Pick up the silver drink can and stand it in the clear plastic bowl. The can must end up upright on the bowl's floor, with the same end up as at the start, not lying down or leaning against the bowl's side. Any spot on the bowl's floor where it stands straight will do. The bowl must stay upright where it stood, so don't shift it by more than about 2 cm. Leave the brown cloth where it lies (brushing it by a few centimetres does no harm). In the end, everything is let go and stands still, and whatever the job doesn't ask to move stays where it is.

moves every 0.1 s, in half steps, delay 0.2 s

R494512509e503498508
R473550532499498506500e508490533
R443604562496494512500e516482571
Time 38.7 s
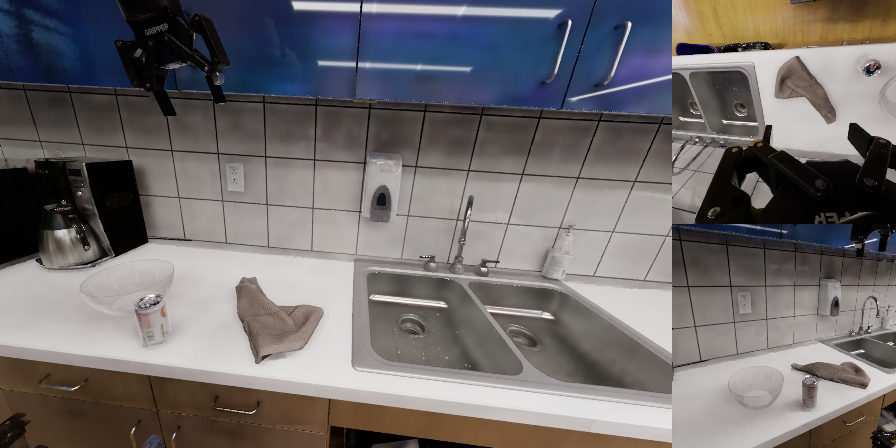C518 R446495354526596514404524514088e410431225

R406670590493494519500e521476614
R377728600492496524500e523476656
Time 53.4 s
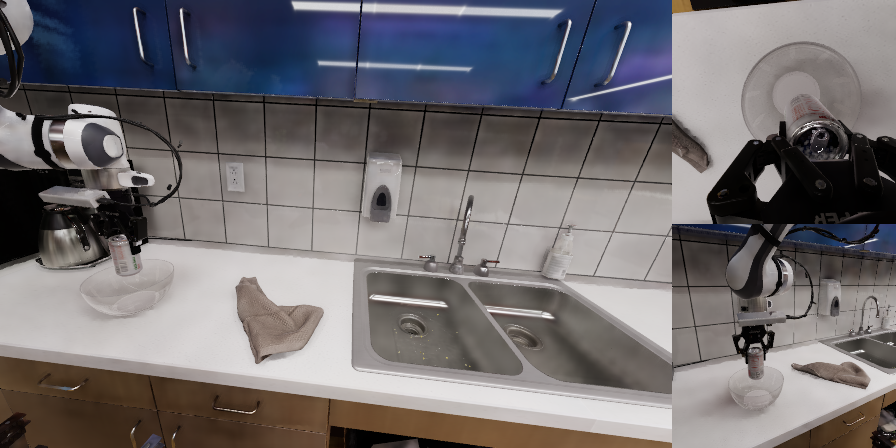C518 R364579396500600500401500515058e398449302

R499496496
R502496496
R502496496
R502496496
R502498496
R502498496
R501500494
R501500494
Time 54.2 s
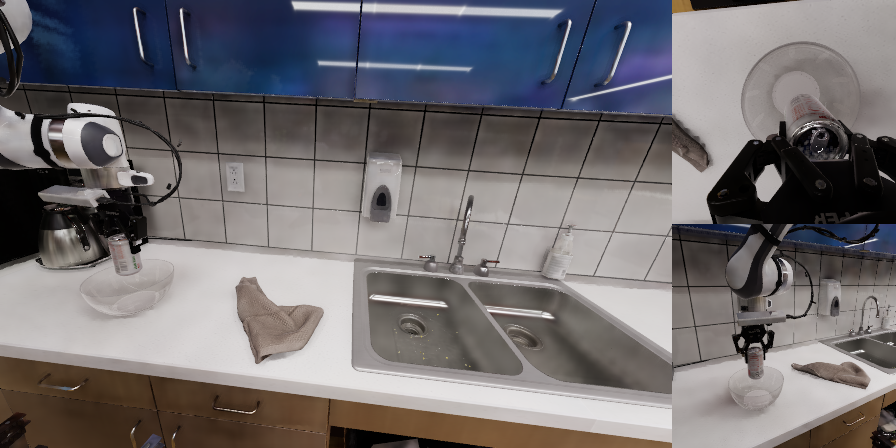C518 R364578396500600500401500515058e398448302

R501502494
hold
hold
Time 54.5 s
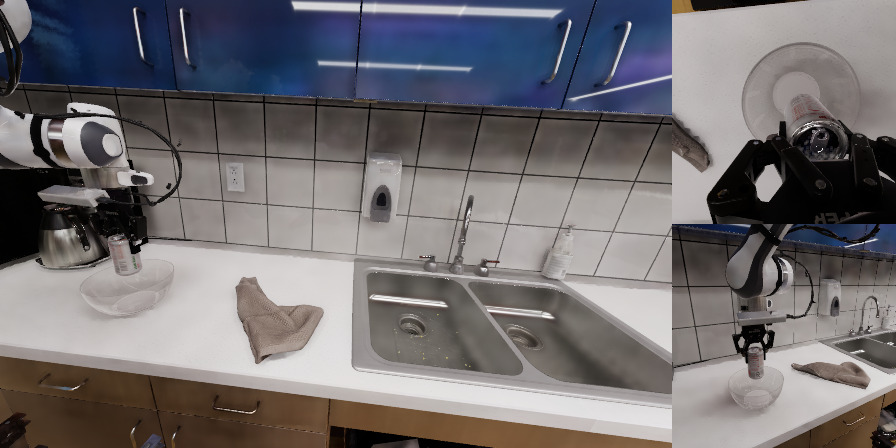C518 R364578396500600500401500515058e398448302

hold
hold
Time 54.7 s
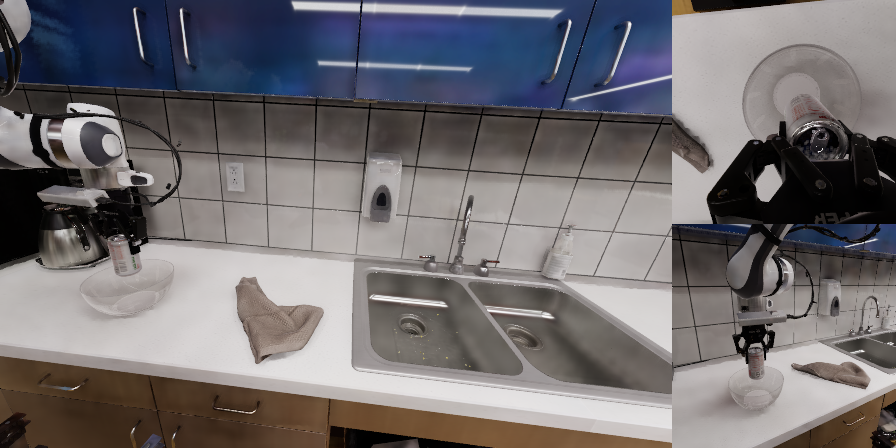C518 R364578395500600500401500515058e398448302

hold
R498530504
R496560505
R497574507
R494590513
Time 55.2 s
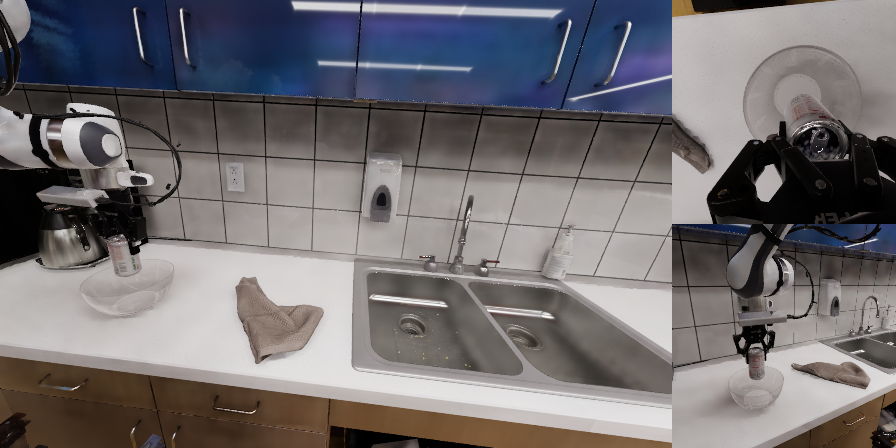C518 R365579395501600499401501515058e398448302

R494590516
R495582518
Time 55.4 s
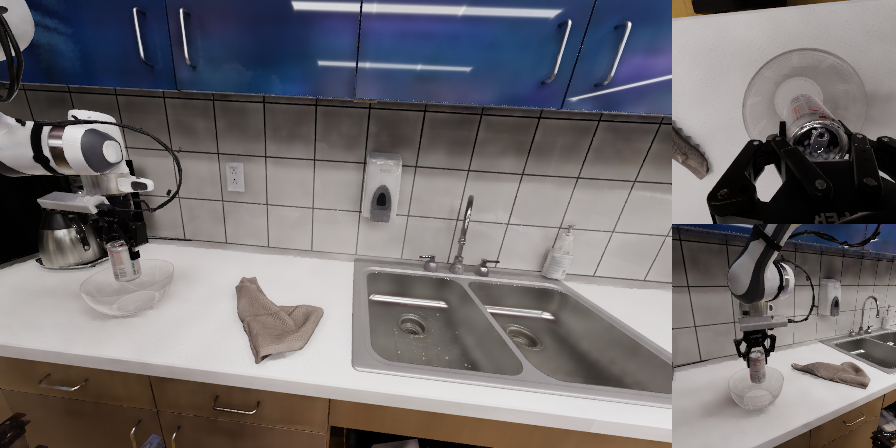C518 R365583394501600499401501515058e398450303

R494572521
R493554522
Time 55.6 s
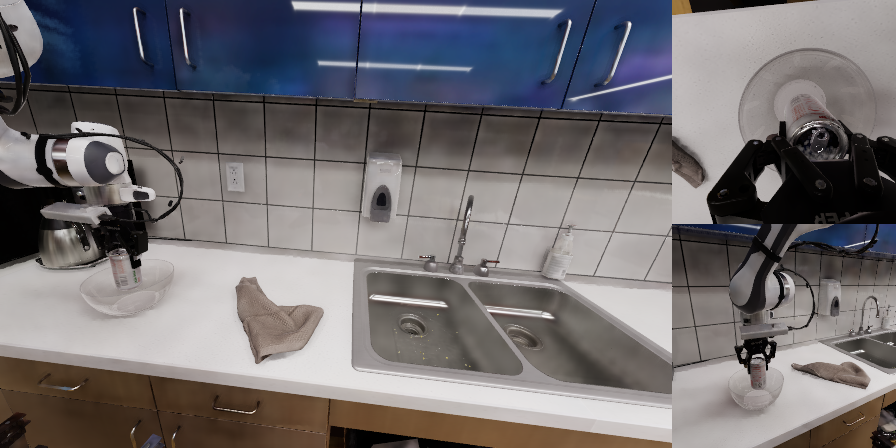C518 R365589393500600498401501515058e397452306

R492544524
R492538524
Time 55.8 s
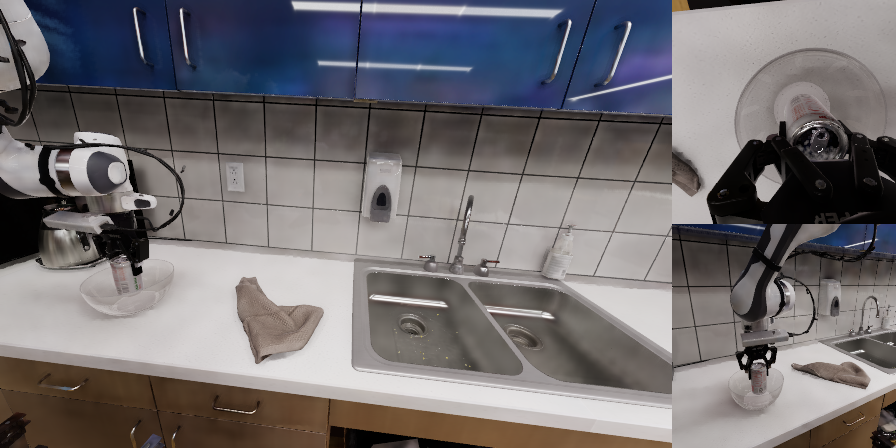C518 R365593393500600498401501515058e397454308

R493536526
R493536526
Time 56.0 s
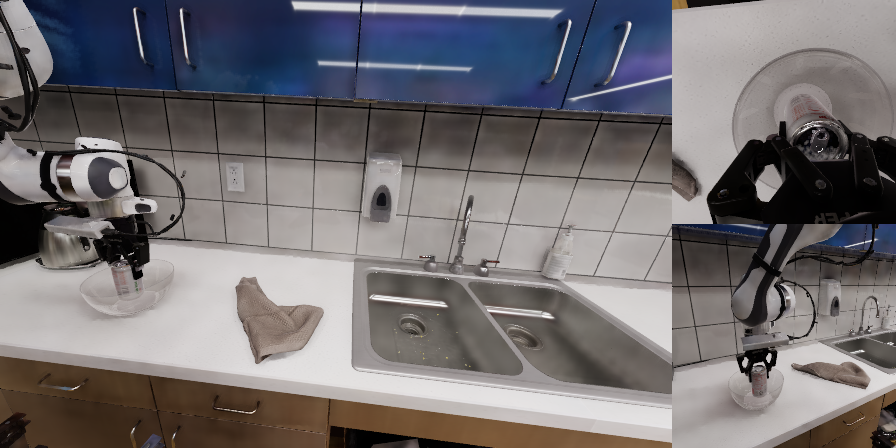C518 R365596393500600498401500515058e396455309

R493536526
R493536526
